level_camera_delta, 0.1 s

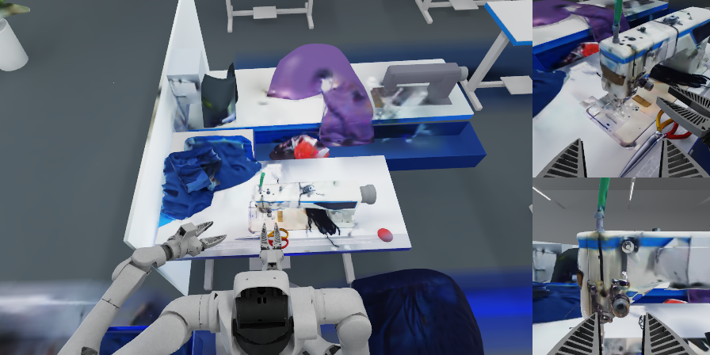R -13 1295 570, -4 0 100, 100 0 4, 41. L -228 1189 507, 59 57 57, 71 -4 -71, 75. Camera 1415, -2 84 54, 100 2 0

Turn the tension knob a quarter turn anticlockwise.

R500500508500500500501 L500500500500500500501
